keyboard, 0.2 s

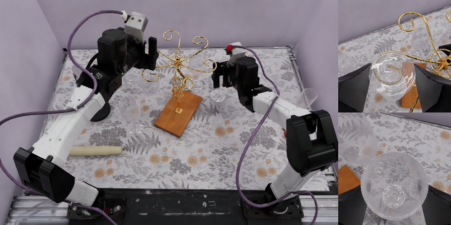R 191 774 645, -27 38 89, 96 1 29, 76. L -87 582 584, 40 27 87, 91 -1 -41, 68. Camera 934, -2 86 52, 100 3 0

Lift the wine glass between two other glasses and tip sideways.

R> x15 L> x14
